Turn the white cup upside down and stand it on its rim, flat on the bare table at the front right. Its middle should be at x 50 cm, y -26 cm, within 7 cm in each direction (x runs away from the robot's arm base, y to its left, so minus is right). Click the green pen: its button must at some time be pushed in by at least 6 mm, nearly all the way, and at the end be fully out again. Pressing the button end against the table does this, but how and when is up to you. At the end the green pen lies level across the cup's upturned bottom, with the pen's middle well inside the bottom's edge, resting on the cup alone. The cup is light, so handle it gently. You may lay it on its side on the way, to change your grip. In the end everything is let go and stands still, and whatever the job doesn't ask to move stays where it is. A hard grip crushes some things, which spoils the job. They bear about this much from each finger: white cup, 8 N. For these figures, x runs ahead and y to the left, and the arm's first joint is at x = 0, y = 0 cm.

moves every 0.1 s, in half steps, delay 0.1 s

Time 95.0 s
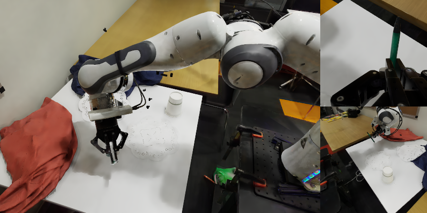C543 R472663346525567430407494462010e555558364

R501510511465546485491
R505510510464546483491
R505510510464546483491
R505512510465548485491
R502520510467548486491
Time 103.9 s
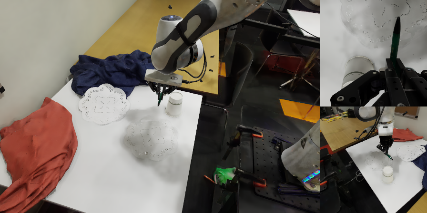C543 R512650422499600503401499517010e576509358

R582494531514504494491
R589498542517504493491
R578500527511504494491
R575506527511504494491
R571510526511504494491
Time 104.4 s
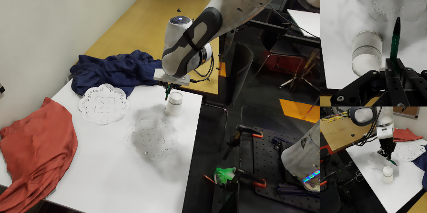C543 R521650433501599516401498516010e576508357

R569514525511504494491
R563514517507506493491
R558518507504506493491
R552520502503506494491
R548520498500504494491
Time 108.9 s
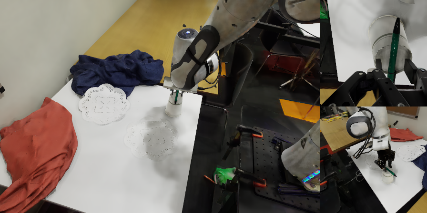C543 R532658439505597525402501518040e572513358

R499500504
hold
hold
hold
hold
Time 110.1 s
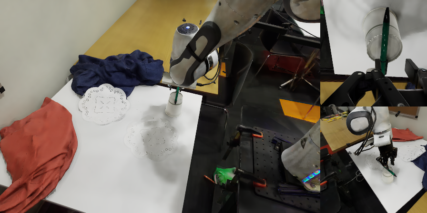C543 R529652442503596528402498517048e574511355

R513408431494502497536
R521438444493504496526
R528464458493504496516
R528482469493504496507
R529490477494504495500
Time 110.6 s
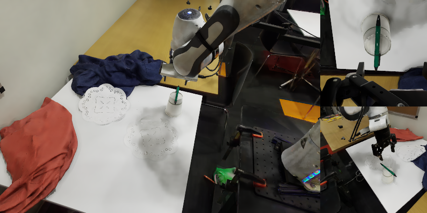C543 R527639435502596528401498517089e580503348

R524492479494502495500
R520490481496502496500
R515488481
R509490484
R505494488
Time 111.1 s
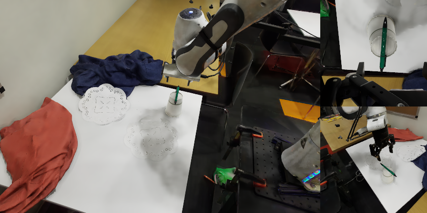C543 R530639434505596526402500518089e582501348

R501498496
hold
R499502504
R497502506
R497502506
R497502506
R497502506
R497502506
R497502506
R497502506
R497502506
R497502506
R497502506
R497502506
R499502504
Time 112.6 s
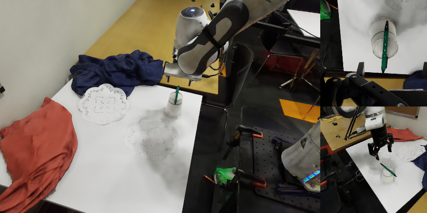C543 R531638432504597525402500518089e584500348

hold
hold
hold
hold
hold
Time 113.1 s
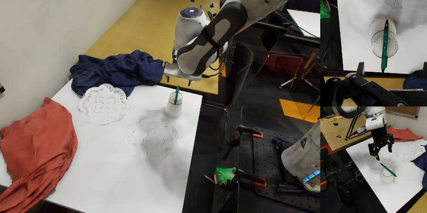C543 R531638433505597526402500518089e583501348

done
